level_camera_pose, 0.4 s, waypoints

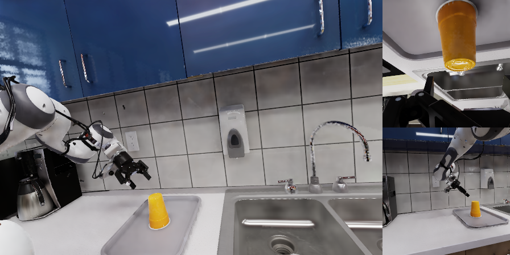R -252 294 773, 61 71 -34, 49 0 87, 87. Camera 469, -2 11 99, 99 14 0
R437574443561571466549500587087

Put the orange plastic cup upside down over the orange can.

done
